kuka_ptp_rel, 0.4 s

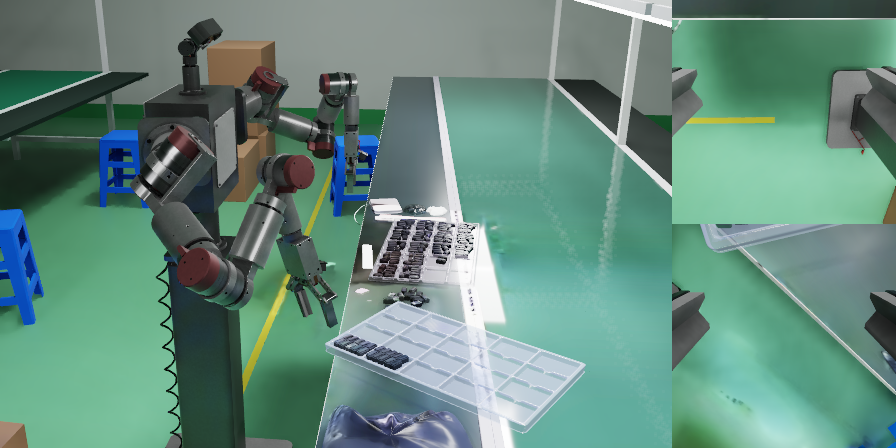R joints 139 -33 -93 -118 78 130 8, 335 -439 118, 27 3 -96, 66 -73 17, 82. L joints 35 48 -65 -113 -79 129 -67, 322 460 134, 1 -3 -100, 1 -100 3, 83. Camera 518 -1835 856, -10 93 -34, 99 11 0

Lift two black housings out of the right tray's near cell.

R: PTP_REL {A1 11.97, A2 -17.22, A3 -20.07, A4 15.07, A5 -20.17, A6 1.46, A7 -12.67}
